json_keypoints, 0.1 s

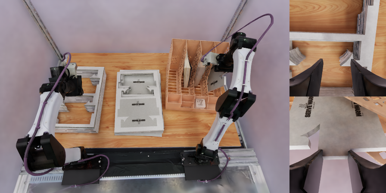R 420 -462 241, 32 -3 -95, 94 -10 33, 40. L 333 332 179, 62 -2 -78, -1 -100 2, 40. Camera -139 5 936, 49 -3 -87, -4 -100 2
{"right": {"points": [380.7, -458.2, 354.0, 391.2, -458.9, 230.7, 448.0, -464.7, 250.4]}, "left": {"points": [257.9, 334.3, 272.7, 332.6, 302.4, 179.4, 332.9, 362.3, 178.4]}}

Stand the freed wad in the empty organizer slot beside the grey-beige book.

{"right": {"points": [389.2, -464.9, 349.0, 399.7, -464.7, 226.9, 447.3, -469.7, 241.2]}}
